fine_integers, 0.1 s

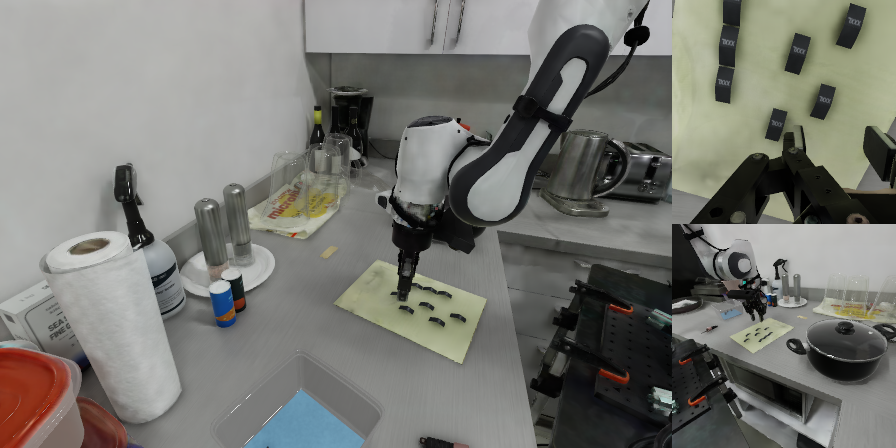R 485 143 60, 2 0 -100, -40 91 -1, 48. Camera 259 645 495, 56 -69 -47, -77 -63 1
48521,14326,5998,-6452,30593,-96,4793

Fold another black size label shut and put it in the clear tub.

47545,13639,6821,-14310,27903,-12,4811
